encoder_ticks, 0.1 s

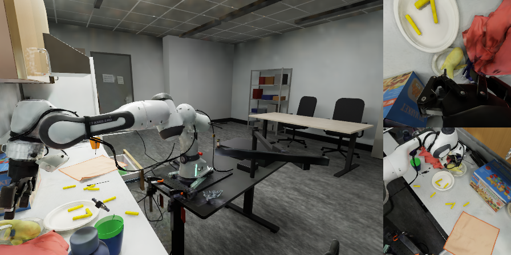R joints 41 69 -70 -61 68 109 13, 824 98 236, 25 3 -97, 47 87 14, 73. Camera 811 850 612, -68 -70 -21, -71 70 0
2514,2833,1249,1358,2819,3293,2196,73

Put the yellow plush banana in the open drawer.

2506,2843,1241,1376,2818,3262,2375,72
